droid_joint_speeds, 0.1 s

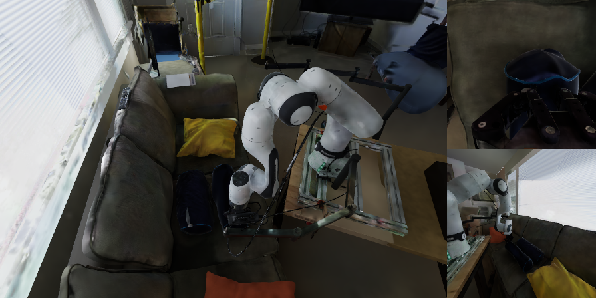R joints 35 54 5 -124 -35 181 133, 324 350 316, -3 6 -100, 87 50 1, 25. Camera 225 790 1360, 24 -62 -75, -93 -36 0

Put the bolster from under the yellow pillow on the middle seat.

[-0.04, 0.01, 0.03, 0.01, 0.01, 0.00, -0.03, 1.00]
